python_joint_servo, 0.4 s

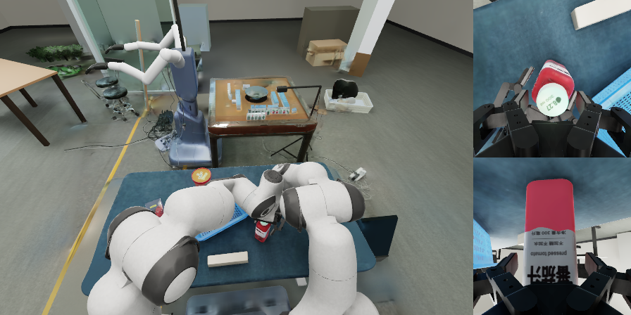R joints 9 33 -15 -117 42 87 -29, 394 -142 95, -61 66 -44, -73 -68 0, 85. L joints -9 12 -37 -124 10 133 102, 393 -141 177, 0 0 -100, 32 95 0, 62. Camera -45 18 1063, 69 -5 -72, -7 -100 0
right.servo_j([0.154, 0.569, -0.270, -2.036, 0.730, 1.523, -0.512])
right.gripper.move(0.085)
left.servo_j([-0.157, 0.204, -0.639, -2.173, 0.170, 2.329, 1.779])
left.gripper.move(0.062)

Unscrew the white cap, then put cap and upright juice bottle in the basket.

right.servo_j([0.154, 0.576, -0.270, -2.028, 0.726, 1.517, -0.510])
left.servo_j([-0.157, 0.204, -0.639, -2.172, 0.170, 2.328, 1.779])
